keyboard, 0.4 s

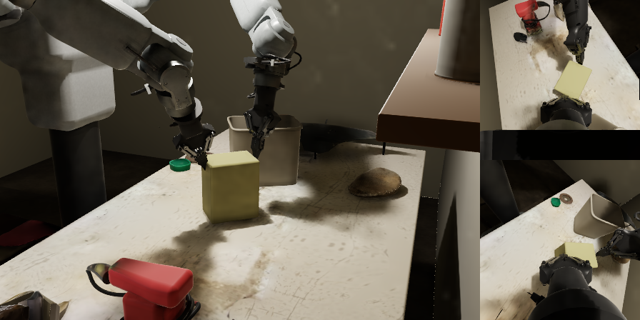R -83 376 1028, 16 87 48, 91 -32 28, 0. L 37 369 1068, -15 95 -27, -74 7 67, 0. Camera 505, 0 33 94, 100 0 0

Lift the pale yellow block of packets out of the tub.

R> a10 r16 s11 L> d11 r15 w6
